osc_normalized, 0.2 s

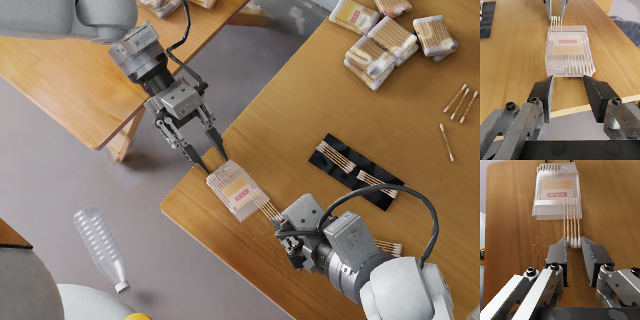R 396 -116 14, 14 69 -71, 98 -21 0, 19. L 407 27 8, -17 -86 -49, -98 19 0, 36. Camera 126 -257 974, 30 24 -92, 63 -77 0

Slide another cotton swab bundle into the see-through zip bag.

[0.012, 0.063, -0.004, 0.000, 0.000, 0.000, 0.73, 0.000, 0.000, 0.000, 0.000, 0.000, 0.000, 0.26]
